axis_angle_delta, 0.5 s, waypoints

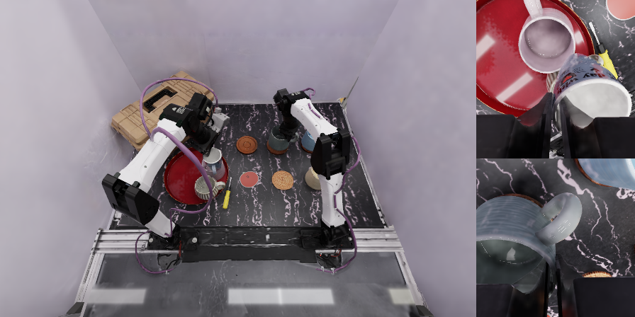R 433 -197 93, 18 -31 -93, -65 -75 12, 6. L 287 159 209, 25 -23 -94, -62 -78 3, 6. Camera -126 23 852, 51 2 -86, 0 -100 -3

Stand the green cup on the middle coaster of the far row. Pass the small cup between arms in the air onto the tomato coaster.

right position: -0.1 0.2 -1.2; rotation: 0.61 0.72 0.33 1.5; gripper: 2.2
left position: -2.7 -8.4 -3.0; rotation: 0.04 0.04 1.00 28.3; gripper: 0.0
